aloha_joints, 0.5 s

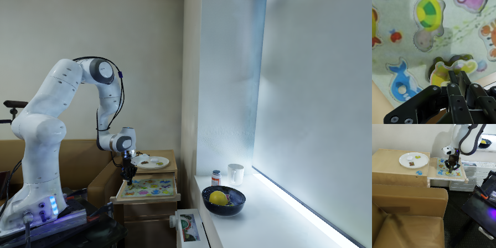R joints 6 29 2 -142 -8 171 -89, 442 81 -1, -1 0 -100, -97 -23 1, 11. Camera -204 -851 506, 79 60 -13, 61 -79 0
[0.112, 0.504, 0.032, -2.484, -0.141, 2.976, -1.553, 0.12]

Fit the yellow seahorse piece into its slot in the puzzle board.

[0.146, 0.518, -0.003, -2.479, -0.153, 2.996, -1.536, 0.00]
